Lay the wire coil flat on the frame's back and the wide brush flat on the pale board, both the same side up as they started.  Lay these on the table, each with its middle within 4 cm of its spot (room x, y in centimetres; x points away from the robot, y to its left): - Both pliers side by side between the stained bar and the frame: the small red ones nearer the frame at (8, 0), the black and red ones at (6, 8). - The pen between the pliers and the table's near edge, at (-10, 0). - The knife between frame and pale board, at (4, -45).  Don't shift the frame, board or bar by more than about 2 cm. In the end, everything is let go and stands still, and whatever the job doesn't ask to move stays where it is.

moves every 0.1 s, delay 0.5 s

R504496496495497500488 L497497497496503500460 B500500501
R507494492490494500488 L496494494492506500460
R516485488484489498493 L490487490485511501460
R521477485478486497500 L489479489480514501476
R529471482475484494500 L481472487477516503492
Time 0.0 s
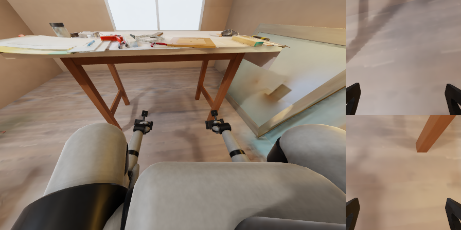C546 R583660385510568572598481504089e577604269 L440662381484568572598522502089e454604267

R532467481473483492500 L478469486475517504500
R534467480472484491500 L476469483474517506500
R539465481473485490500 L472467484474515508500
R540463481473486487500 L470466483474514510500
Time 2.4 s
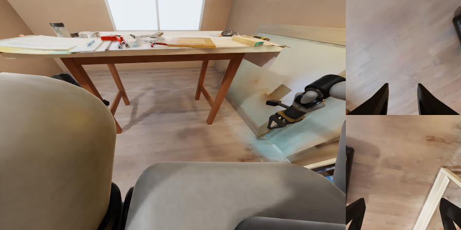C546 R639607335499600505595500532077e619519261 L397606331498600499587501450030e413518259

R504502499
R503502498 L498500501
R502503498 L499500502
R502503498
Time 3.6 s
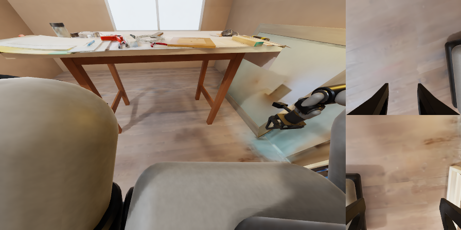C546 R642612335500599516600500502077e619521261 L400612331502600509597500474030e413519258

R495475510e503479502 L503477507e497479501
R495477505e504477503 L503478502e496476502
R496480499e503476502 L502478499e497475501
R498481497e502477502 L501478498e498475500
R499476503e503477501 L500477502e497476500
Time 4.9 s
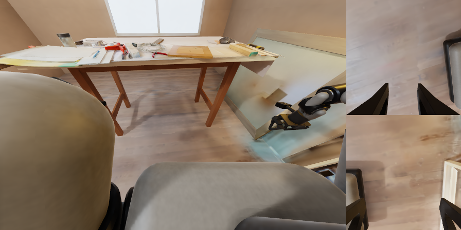C545 R644609334501599515600499499077e617518262 L399609335502600509597501474030e413516262

R498478499e502476501 L501476501e498476500
R498478502e503477502 L501477502e497477501
R499477502e503476502 L502479500e497476501
R498478500e502476502 L502478499e498475500
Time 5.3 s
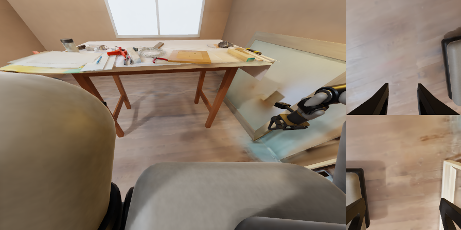C546 R647609330501599516600500499077e621518257 L402609329502600509597501474030e416516257

R499477502e503477501 L501477501e497476500
R497476503e504476502 L502477501e496475501
R496479499e503476502 L502477499e497475500
R500479497e502476501 L499477498e498475500
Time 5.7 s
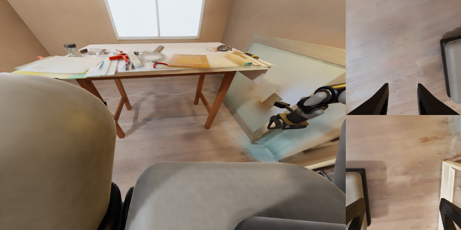C545 R644606331501599516600500499077e618516259 L400607333502600509596501473030e412514260

R500476503e502477501 L500478501e498477500
R499475503e503476502 L501479500e497476501
R497479499e502477501 L501477500e498475500
R498477502e503477501 L501477502e497476500
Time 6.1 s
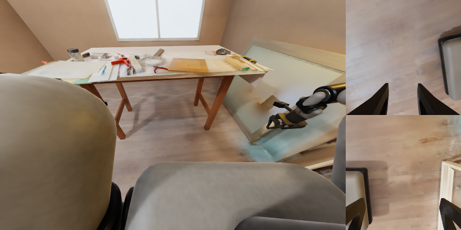C546 R642610329500599516600500500077e617519256 L399610329502600509596500473030e411517256

R498477502e503476502 L502478501e496476501
R497479499e502476502 L502477500e497475500
R499477503e503477502 L501477501e497476500
R496476504e504476502 L502478500e496475501
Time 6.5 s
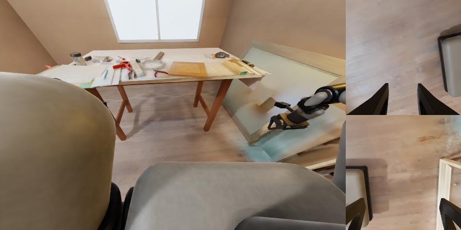C546 R645606330501599516600499499077e619515258 L401607331502600509597501474030e414514258

R496479499e503476501 L502477499e497475500
R498480497e502477501 L499477498e498475500
R500477502e502477501 L500477500e498476500
R499476503e503476502 L501478499e497476501
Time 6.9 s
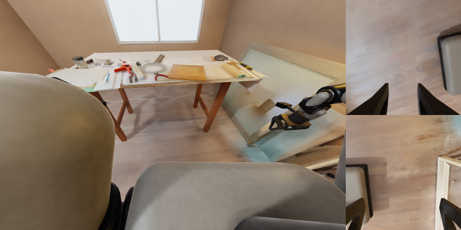C546 R642608334501599515600499499077e616517261 L397608333502600509597501474030e411516260

R499476503e504476501 L502477502e496476501
R496477502e504475502 L502478501e496475502
R496480498e503475502 L501478498e496474501
R499478499e502476501 L500477499e497475500
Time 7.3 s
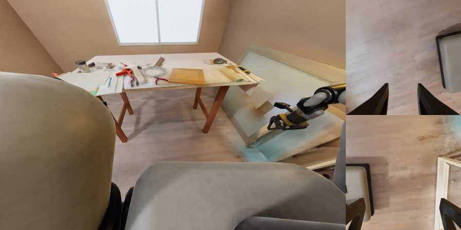C545 R640612330501599515600499499077e614521258 L396612331502600510596501473030e409519258

R500475504e503477501 L500477501e497476500
R499476502e504476501 L501478499e496475501
R497480497e503476501 L501477499e497475500
R500479496e502476501 L499477499e498475500
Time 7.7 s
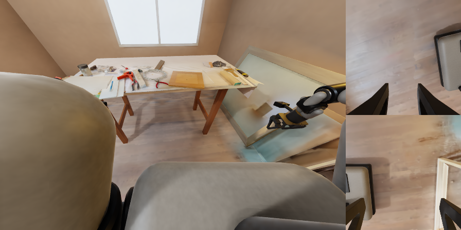C546 R642610333500599516600500499077e616519260 L399610333502600509596500473030e411518261

R500476503e502477502 L500478501e498477500
R499476503e503476502 L501478500e497476501
R498479499e502477501 L501477500e498475500
R498477502e503477501 L501477502e497476500
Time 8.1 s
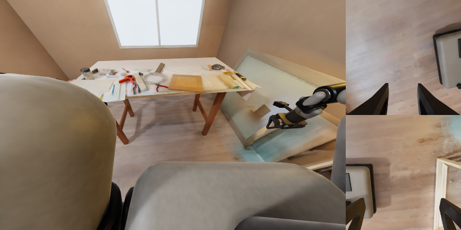C545 R643608335500599517600500499077e617517261 L400608335503600509596500473030e412515263

R498476502e503476502 L502478501e497476501
R497479499e502476502 L502477500e497475500
R499477503e503477502 L502477501e497476500
R497476504e503476502 L501478500e496475501
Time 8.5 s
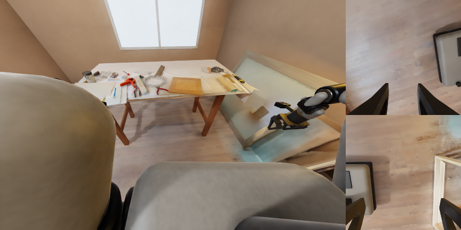C546 R644608331501599515600499499077e618516258 L399608330502600509597501474030e412515258

R496479499e503476501 L501478498e497475500
R497480498e502477501 L499477499e498475499
R498477502e502477501 L500477501e498476500
R499480502e503479502 L500481500e497479501
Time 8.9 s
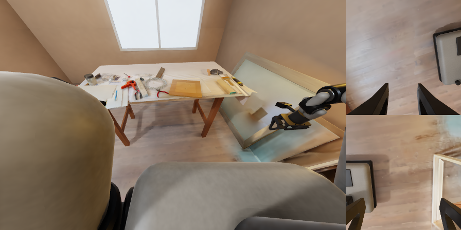C546 R645608329501599515600499499077e618517257 L399608330501600509597501474030e413515257

R497488501e502487502 L501487500e498485500
R498494502e502494501 L501493501e498492500
R499497501e503496501 Le497496501
R498498500e503497501 Le497497501
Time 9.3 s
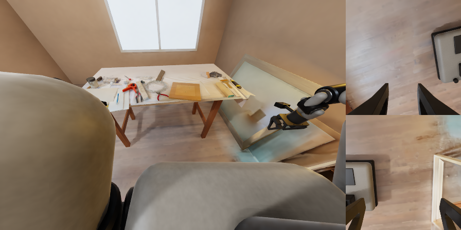C545 R646607331500599515600500499077e621516258 L403607332502600509596500473030e415515259

R498498501e503497501 L502500500e497497501
R498498500 L502500500
R499499500 L502499500
hold
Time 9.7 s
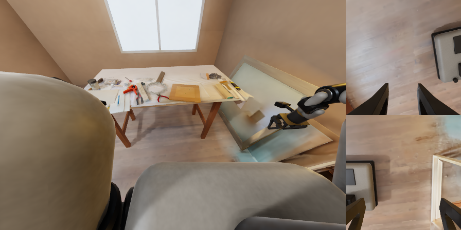C546 R643610328501599516600499499077e617519255 L399609329502600510596501473030e412517256

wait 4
B505499502
B510497505
B514496506
B517494507
B518494507
B518494507
B518494507
B518494507
B518493507
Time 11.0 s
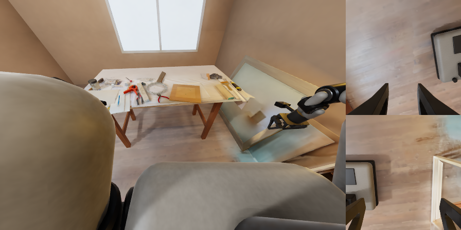C546 R643611330500599516600500499077e617520257 L399611331502600510596500473030e411519258

B518493507
B518493507
B518494507
B518494507
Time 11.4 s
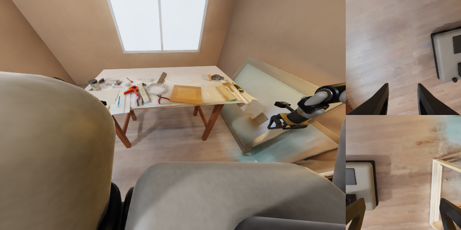C546 R642608327501599516600500497077e614517255 L398608332502600510596500472030e409516259

B518494507
B518494507
B519493507
B519493507
